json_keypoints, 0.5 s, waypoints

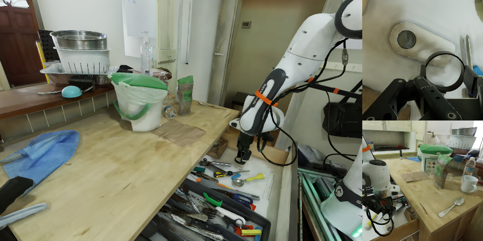R 336 -241 -140, -1 1 -100, -24 97 2, 54. Camera 465 538 423, 22 -87 -45, -96 -27 6
{"arm": {"points": [337.2, -242.4, -19.6, 344.9, -276.8, -140.2, 326.9, -204.7, -139.0]}}

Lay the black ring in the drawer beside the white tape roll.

{"arm": {"points": [337.1, -244.3, -43.7, 340.9, -260.8, -163.7, 332.4, -227.8, -163.7]}}
